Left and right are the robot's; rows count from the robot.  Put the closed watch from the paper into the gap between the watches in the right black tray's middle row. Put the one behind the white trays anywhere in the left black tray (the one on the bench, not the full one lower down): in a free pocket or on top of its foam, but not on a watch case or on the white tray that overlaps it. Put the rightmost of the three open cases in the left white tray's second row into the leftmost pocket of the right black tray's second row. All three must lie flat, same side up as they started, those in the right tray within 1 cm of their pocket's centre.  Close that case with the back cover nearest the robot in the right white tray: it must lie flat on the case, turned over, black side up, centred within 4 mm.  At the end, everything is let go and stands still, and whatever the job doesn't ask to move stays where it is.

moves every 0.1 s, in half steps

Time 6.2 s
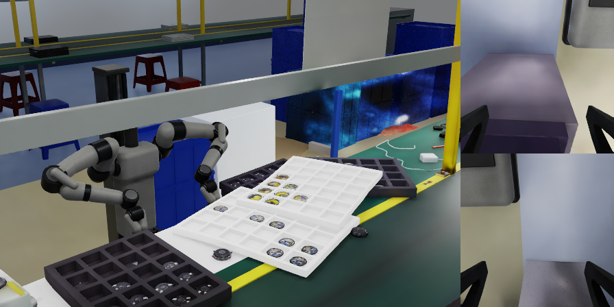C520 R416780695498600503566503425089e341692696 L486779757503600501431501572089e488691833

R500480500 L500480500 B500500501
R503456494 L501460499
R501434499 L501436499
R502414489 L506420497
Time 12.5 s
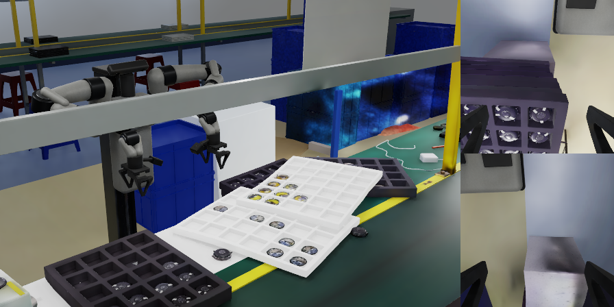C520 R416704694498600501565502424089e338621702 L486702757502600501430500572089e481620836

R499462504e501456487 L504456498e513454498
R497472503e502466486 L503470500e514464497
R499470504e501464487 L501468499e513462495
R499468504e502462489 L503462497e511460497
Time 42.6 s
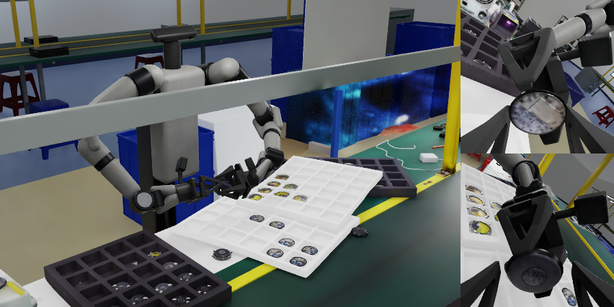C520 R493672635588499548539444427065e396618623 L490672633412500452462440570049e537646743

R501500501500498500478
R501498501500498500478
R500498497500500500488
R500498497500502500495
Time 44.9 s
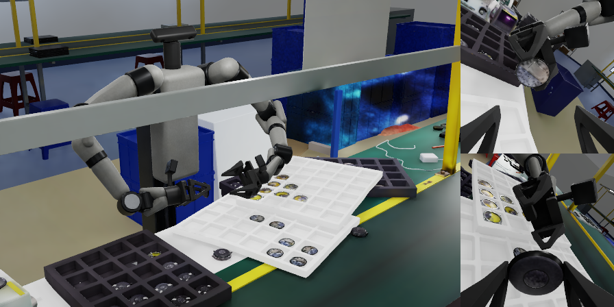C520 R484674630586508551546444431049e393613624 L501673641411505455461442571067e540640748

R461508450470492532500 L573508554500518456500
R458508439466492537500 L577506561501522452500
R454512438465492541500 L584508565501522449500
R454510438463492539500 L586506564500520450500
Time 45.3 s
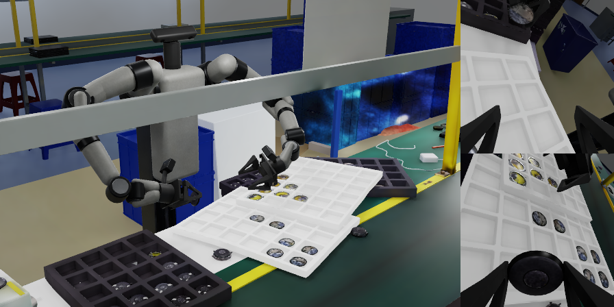C520 R476677620576540552565444448049e391602625 L515675653411534469455455578067e545626752

R455508439463492539500 L584506565500520450500
R454510441463490539500 L583508566503522450500
R454508446466488539500 L583506566501522449500
R457508446465488538500 L584506565500522450500
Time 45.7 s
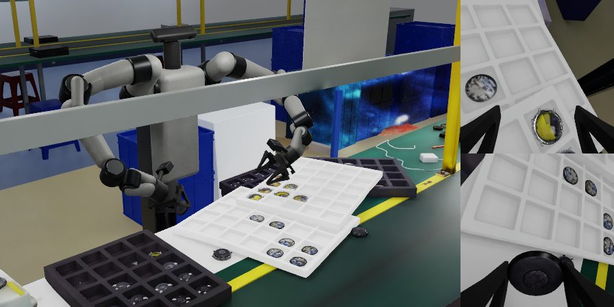C520 R467680609556571543583455466049e389593627 L531677666424563482455471585067e547614758

R458506445463488539500 L584506568501522452500
R458506445465488538500 L586506566503522450500
R457506443465490538500 L584506565503522450500
R457506443465490538500 L584504565501522452500
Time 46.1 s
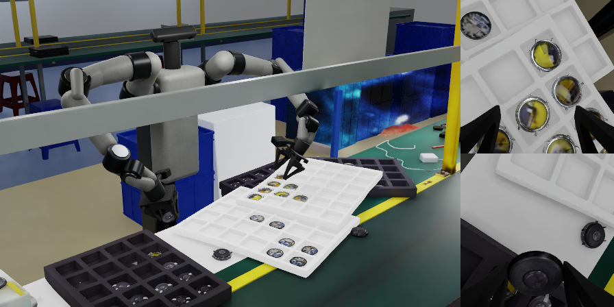C520 R458684598530592527595474482049e389588628 L548680679447585493462484591067e545605763

R460504443465488538500 L584506568500522450500
R460504443465488538500 L586504566500520450500
R470508456469490534500 L584504565501520452500
R485510469474490528500 L580504564500520453500
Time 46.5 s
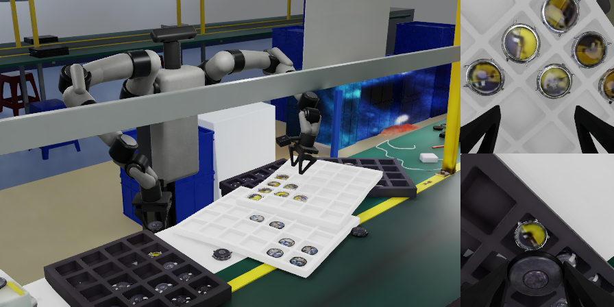C520 R449685587504600505600497492049e390587629 L565681691479598499473495596067e542596768

R491538486486492515500 L566504553500518462500
R495558490496496504500 L551506548502514469500
R500554494 L531506531502510480500
R499546501 L515506522500506489500
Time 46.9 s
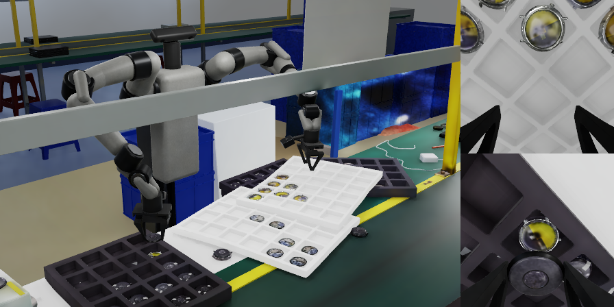C520 R448694586499600502600501494049e392590626 L575681699499600500481500598067e540591771

R504520501 L505502510
R504506498 L499502507
L497502503
R501502496
hold
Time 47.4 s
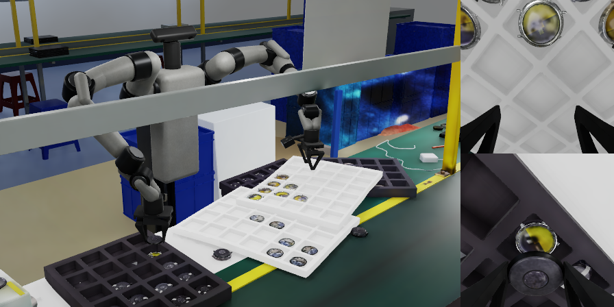C520 R448695586499600501600501495049e392591626 L575681699500600500482500598067e539590771

L496502502
hold
hold
hold
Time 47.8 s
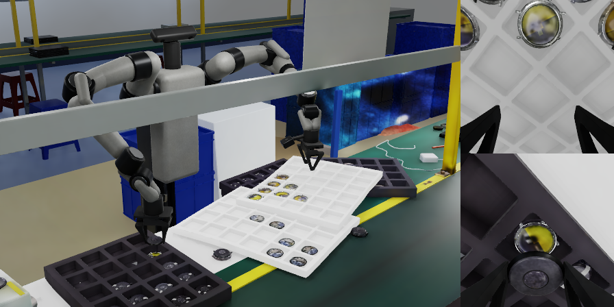C520 R448695585500600501600500495049e392592626 L575682700500600500482500598067e539590772

hold
R499510501
R497522506
R496528507
R499526507
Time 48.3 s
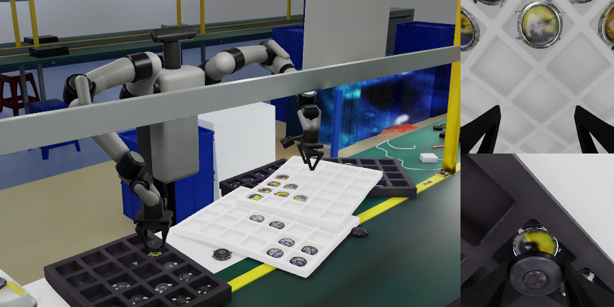C520 R448699586500600501600500494049e393593625 L575682700500600500482500598067e539590772

R499522504
R500518503
R497514503
R499506501
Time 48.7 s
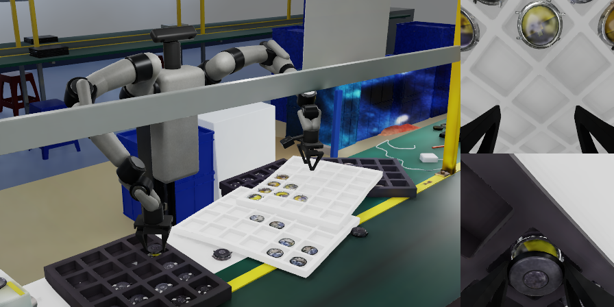C520 R448703586500600501600500495049e394596624 L575682700500600500482500598067e539590772

R499506501
R500508500
R499510501
R499510501
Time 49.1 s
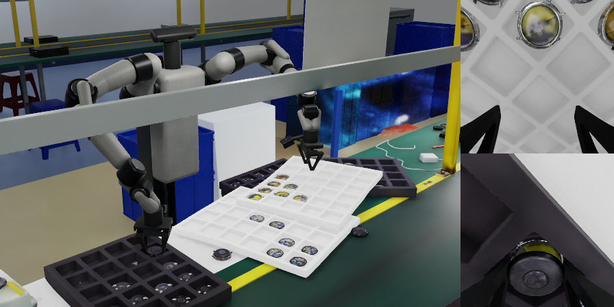C520 R448705586500600501600500495049e394596624 L575682700500600500482500598067e539590772

R501506501
hold
hold
hold
hold
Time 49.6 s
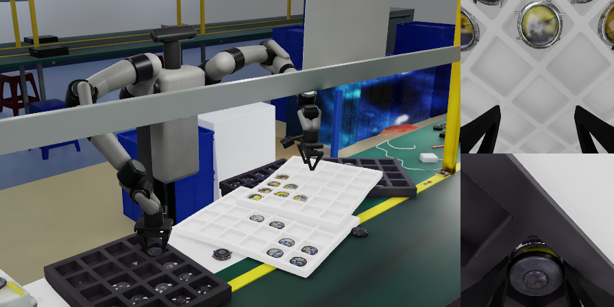C520 R448705586500600501600500494049e394597624 L575682700500600500482500598067e539590772

R500498500500498500514
R500498500500498500505
hold
hold
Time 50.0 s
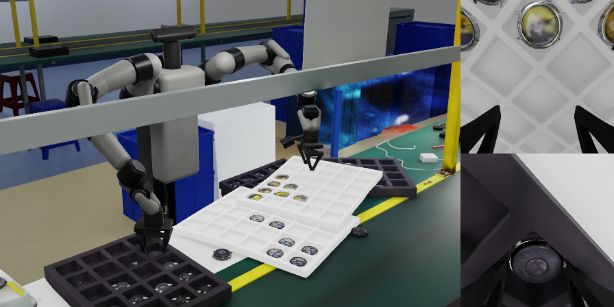C520 R448705585500600500600500495054e394597624 L575682700500600500482500598067e539590772

hold
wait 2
R500488500 L500500494500502500500
R501478499 L497500492500506500500
R501458499 L492502479500512500500
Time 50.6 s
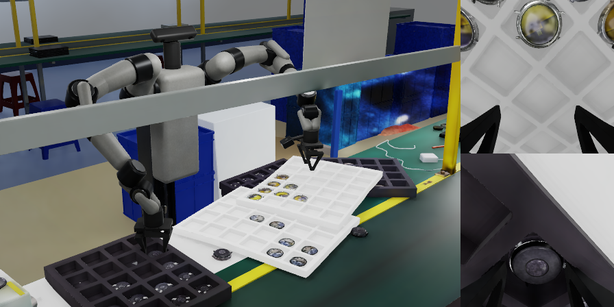C520 R448704586500600501600500495054e394596624 L575682699500600500484500599067e540591771

R500446503 L488504469501518501500
R502434504499504499500 L481508455501526501500
R498432511497506500500 L481508447500532500500
R497454541499516501500 L474510434499536501500
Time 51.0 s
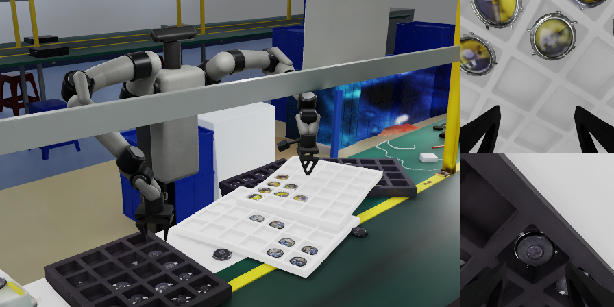C520 R449694589500600502600500493054e391590627 L571684691500600501503499600067e543598768

R499476562499526501500 L473512429499540501500
R499490598501534501500 L472512425499542501500
R500490612500538500500 L471512426500542500500
R501486616499540501500 L472508430500538500500
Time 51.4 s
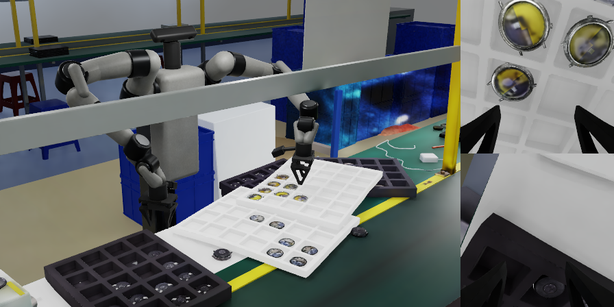C520 R449694610499600502595502470054e386585633 L565688678499600501532499595067e546610760

R504486610497542500500 L476506434497534500500
R506488596499534499500 L485500445497526500500
R507490580500528497500 L490498455499522499500
R504490548499520499500 L496496469499514499500
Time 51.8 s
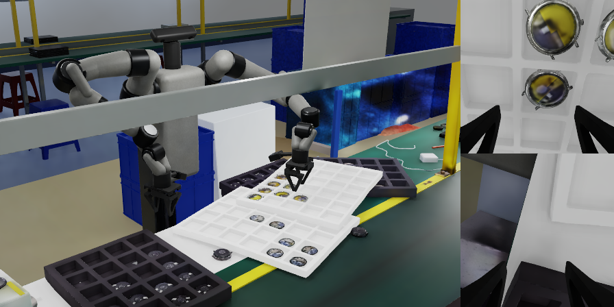C520 R450693628499600502586502450054e384584636 L561689669499600500548500588067e548617752

R503492535500514500500 L498496479499508499500
R500494514499508499500 L503496491
R503496508 L504494496e503488491
R503494503 L506494497e501488493
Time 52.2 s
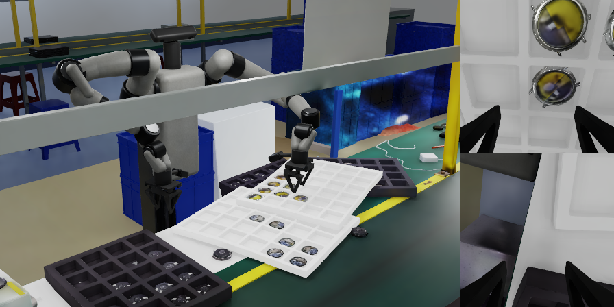C520 R450692630499600501584501446054e383584636 L561689668500600500550500586067e548617750

R503494503 L504494496
R503494503 L503496497
R503494503 L503496497
R501496501
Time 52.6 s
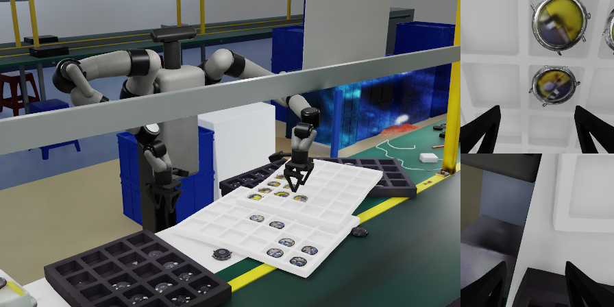C520 R450692631500600501584501446054e384584636 L561689668500600500550500586067e548617750

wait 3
B505500500
B510501500
B515502500
B518502500
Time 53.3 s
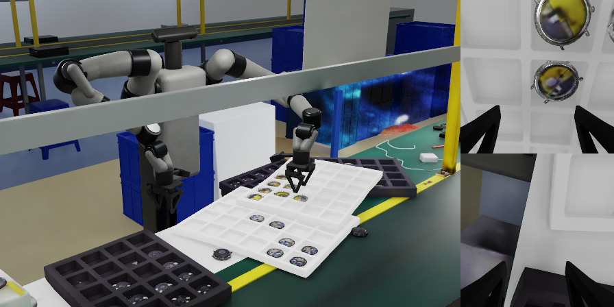C520 R452692629500600501584501446054e385584635 L563689666500600500550500586067e550617748

B519503500
B519503500
B519503500
B519503500
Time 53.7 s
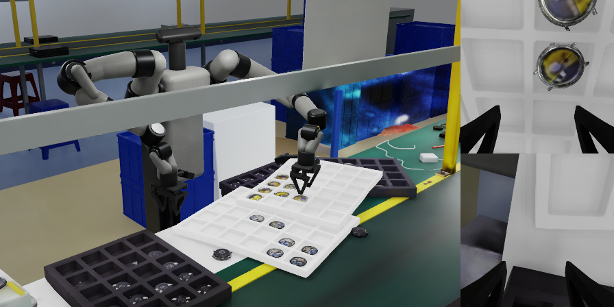C520 R455692626500600501584501446054e389584631 L567689663500600500550500586067e553617745

B519503500
B519503500
B519503500
B519503500
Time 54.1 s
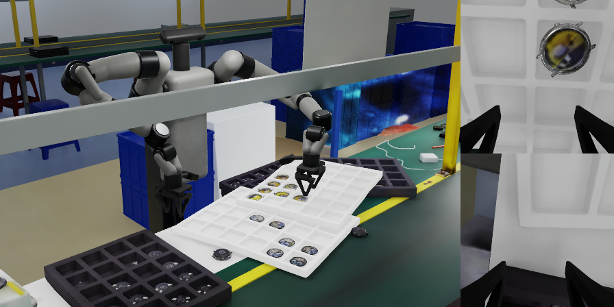C520 R459692623500600501584501446054e392584628 L571689660500600500550500586067e557617742

B519503500
B519503500
B519503500
B519503500
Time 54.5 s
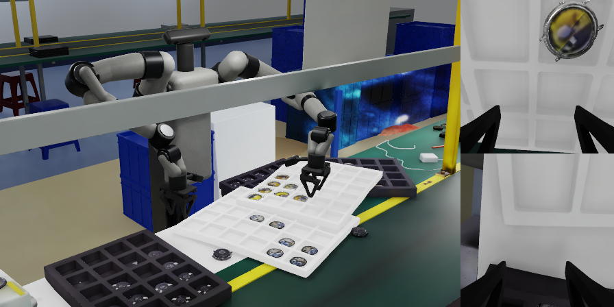C520 R463692620500600501584501446054e396584625 L574689657500600500550500586067e561617739

B519504500
B519504500
B519504500
B519503500
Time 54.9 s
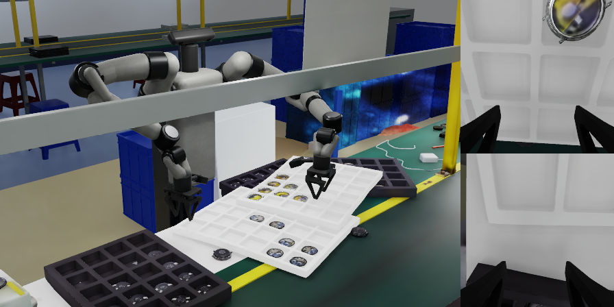C520 R467692617500600501584501446054e400584622 L578689654500600500550500586067e565617736

B519503500
B519503500
B519503500
B519503500
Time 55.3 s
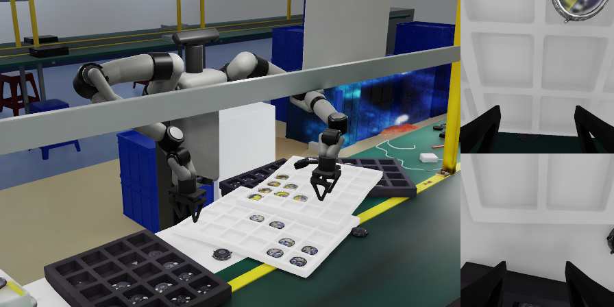C520 R471692614500600501584501446054e404584619 L582689650500600500550500586067e569617733

B519503500
B519503500
B519503500
B519503500
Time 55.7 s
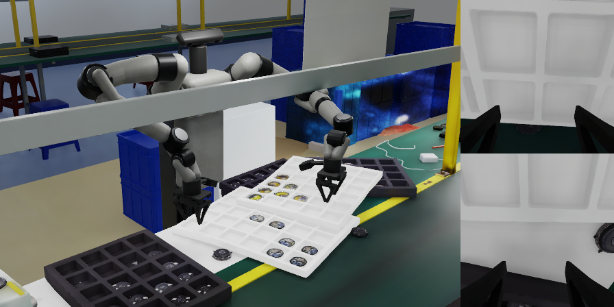C520 R475692611500600501584501446054e408584616 L586689647500600500550500586067e573617730

B519503500
B519503500
B519503500
B519503500
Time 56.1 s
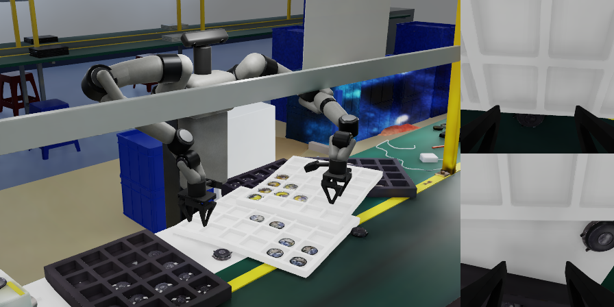C520 R478692608500600501584501446054e412584613 L590689644500600500550500586067e576617727

B519503500
B519503500
B519504500
B519504500
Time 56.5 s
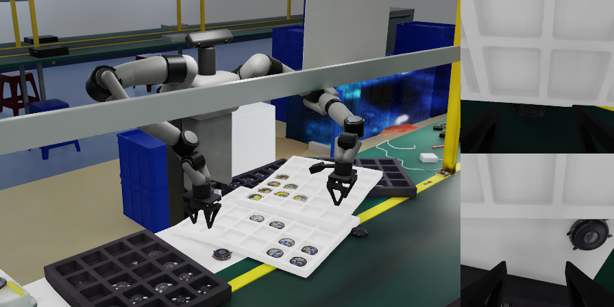C520 R482692604500600501584501446054e415584610 L594689641500600500550500586067e580617723

B519504500
B519503500
B519503500
B519503500
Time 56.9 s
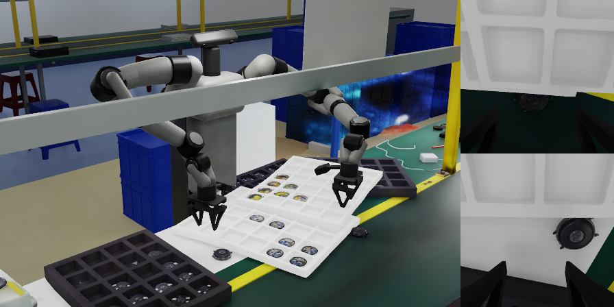C520 R486692601500600501584501446054e419584606 L597689638500600500550500586067e584617720

B519503500
B519503500
B519503500
B519503500
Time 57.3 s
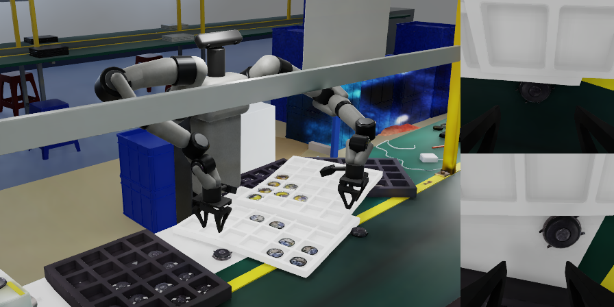C520 R490692598500600501584501446054e423584603 L601689635500600500550500586067e588617717

B519503500
B519503500
B519503500
B519503500
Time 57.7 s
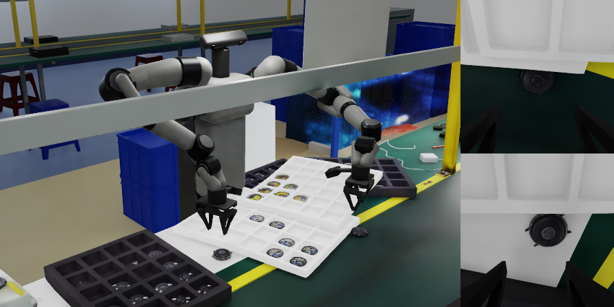C520 R494692595500600501584501446054e427584600 L605689632500600500550500586067e592617714

B514503500
B509502500
hold
hold
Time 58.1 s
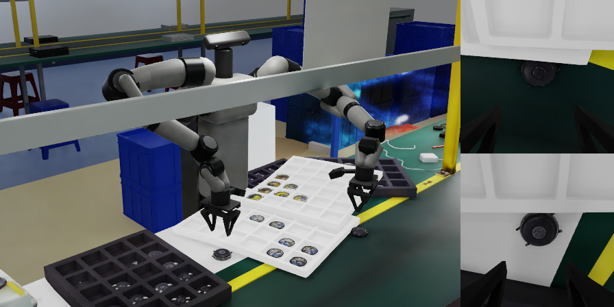C520 R496692593500600501584501446054e429584598 L607689630500600500550500586067e594617712

hold
hold
R501518499501500501515 L499522501501504501500
R504538498501500501515 L497546503501506501500
R504556501501500501509 L494564503500506500500
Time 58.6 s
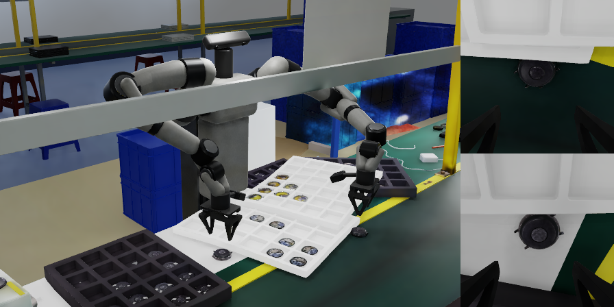C520 R496696593499600501584501445067e431587596 L608694630501600501552499585067e594619711

R507556504 L487568505500506503500
R506538503 L490546502
R503528500 L496534499
R503524497e521508487 L497532497
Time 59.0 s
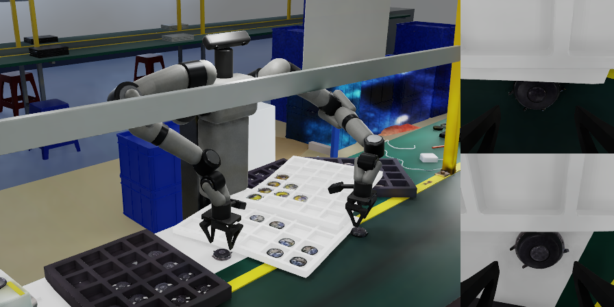C520 R496704594499600502584502445067e434592593 L608703630500600501554499584067e593625710

R501524496e524506486 L499532499
R504512501 L492524503
R514506491 L494518500
R505512494 L496516499
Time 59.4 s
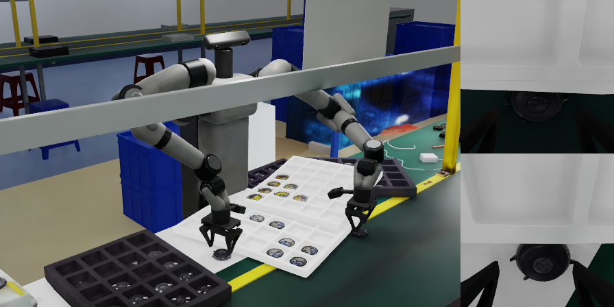C520 R496707594499600502584502445067e436593591 L608707630500600501554499584067e592628709

R503514494 L497516500
R504508496 L494512500
R503510500 L497510500
R503510497 L497510500
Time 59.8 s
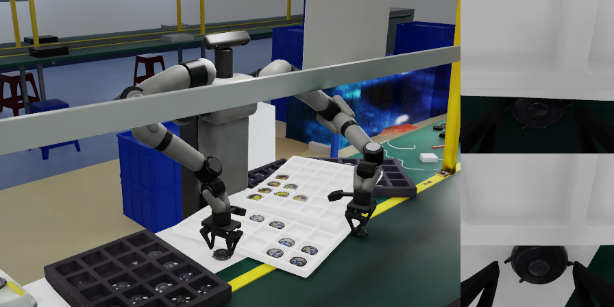C520 R496709594499600502584502445067e437594590 L608710630500600501554499584067e592629708

R503512497 L497512500
R503512497 L496514502
R501512499 L497512500
R501508499 L497508500
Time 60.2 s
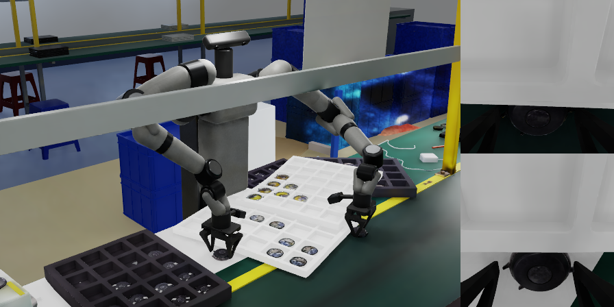C520 R496711594499600502584502445067e438596590 L608712630500600501554499584067e591630708

R503502497 L497504500
R504500496
R504500496
hold
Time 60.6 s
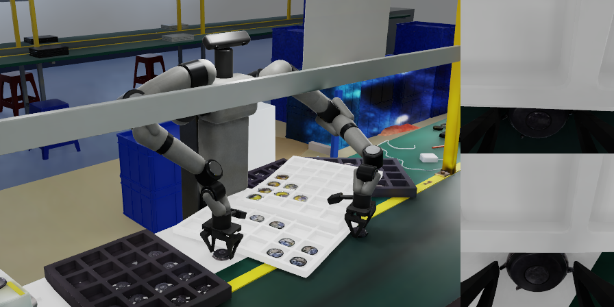C520 R496711593499600501584501446067e438596590 L607712630500600501554500584067e591631708

hold
hold
hold
R500500500500500500479 L500498500500502500479
R499500501500500500479 L500498500500502500479
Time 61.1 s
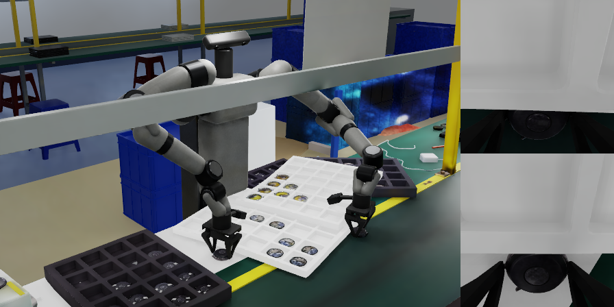C520 R496711593499600501584501446055e438596589 L607712631500600501555500584055e591631708

R500498500500500500488 L500498500500500500489
R500498500500500500494 L500496500500500500495
R500498500500500500494 L501496499501500499495
R500498500500500500494 L500498500501500499495
R500490500500500500504 L501488499500500500505
R501482499 L503478500
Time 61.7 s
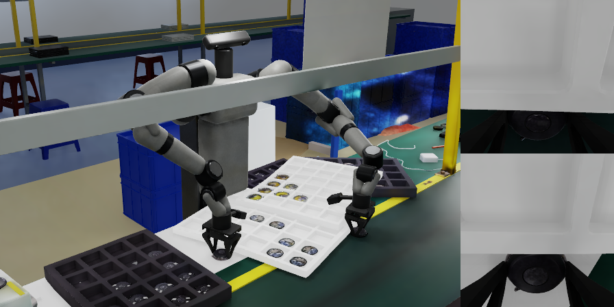C520 R496711593499600501584501446053e438596590 L607712630499600500555500584052e591630708

R501472499 L506458500
R500466503 L506442500
R500452500 L507420501
R499442501 L504406504
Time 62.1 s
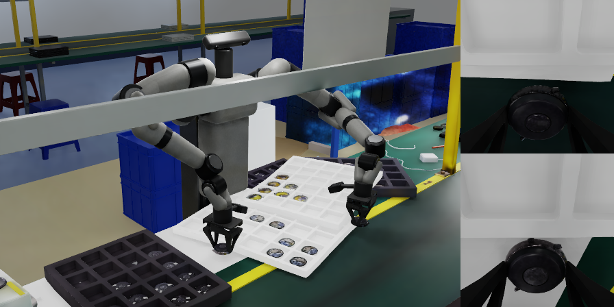C520 R497704593500600501584501445053e436592592 L607700629498600500555501584052e593624710

R496428502 L512412514501496496500
R493422502 L523426525501492496500
R481430491500496500500 L540458557504478498500
R471444484500492500500 L554478575504466498500
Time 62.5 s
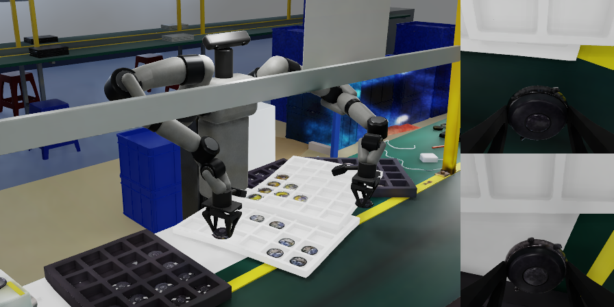C520 R496692592500600502585501447053e430583599 L611687635500600500547500588052e594613716

R445464468499488501500 L570492598503456500500
R435476458499482501500 L576494609501452499500
R416488446497482503500 L582494617503450497500
R409488439497480503500 L580494616501450499500
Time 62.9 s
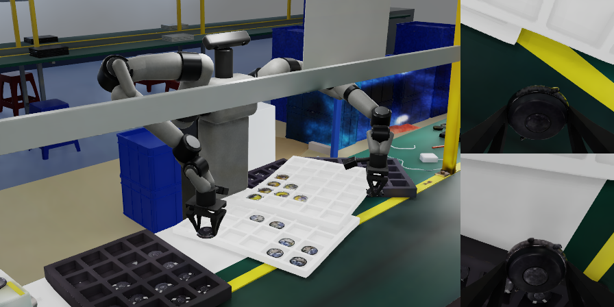C520 R483689585500600503591502459053e424576608 L625686654499600500517500599052e591602727

R412486439497478503500 L579494615501450499500
R416484432496478502500 L583494619503448500500
R416486438497478500500 L579492618503448500500
R414486439497478500500 L578494616501448499500
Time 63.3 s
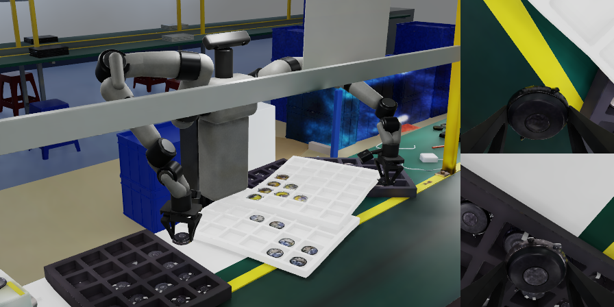C520 R467687573499600502597501475053e421574613 L641685676499600500482500598052e588595732

R414488442497478500500 L578494613501450499500
R417488445497478500500 L578496616501450499500
R425494455500480500500 L575496611501450499500
R432496461501482501500 L574492605501452499500
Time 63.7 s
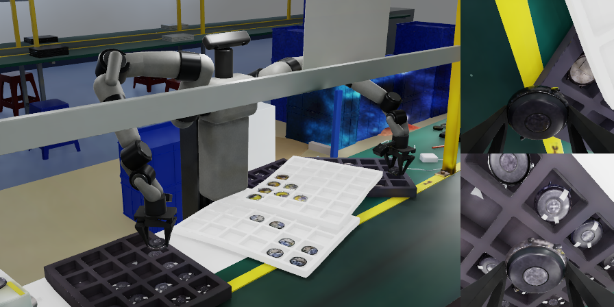C520 R452685562500600500599500489053e422573612 L656685698500600500449500586052e587594733

R452514472501486501500 L561498587500458500500
R474532484501490501500 L548506569501466501500
R491546497501494501500 L518540533500482503500
R497546503 L508562512500494503500
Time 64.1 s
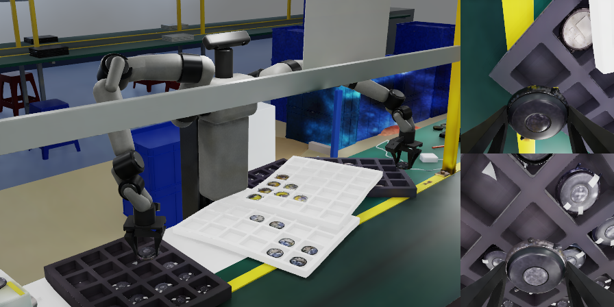C520 R447690558500600500600500494053e424576607 L665688711501600501433500574052e588599732

R499536504 L499558504
R495526509 L497544497
R494512503 L500518497
R494504503
